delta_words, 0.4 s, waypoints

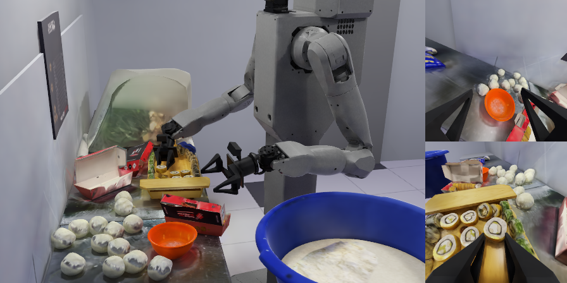R -210 821 1929, -8 44 -89, -99 6 12, 34. L -7 641 1408, -90 19 -39, -43 -27 86, 89. Camera 919, 0 34 94, 100 0 0

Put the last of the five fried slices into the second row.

R right 1 down 13 near 2 tipaway 0 close 1 L right 0
